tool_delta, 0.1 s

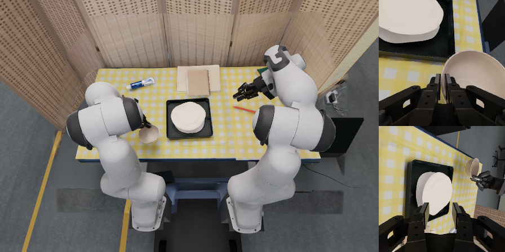R 230 951 664, -76 64 -14, -63 -77 -12, 34. L -260 1111 594, 66 74 -12, 7 -23 -97, 7. Camera 1233, -2 89 46, 100 2 0

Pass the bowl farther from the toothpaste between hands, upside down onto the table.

R500504503498501499501 L535509500488498489493
